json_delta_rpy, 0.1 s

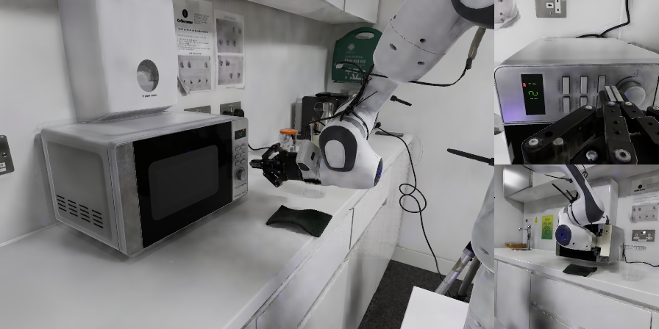R 598 -174 127, 100 1 -9, -9 1 -100, 0. Camera 96 588 395, 55 -79 -29, -82 -57 0

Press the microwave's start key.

{"arm": {"position": {"x": 6.7, "y": -0.6, "z": -0.6}}}
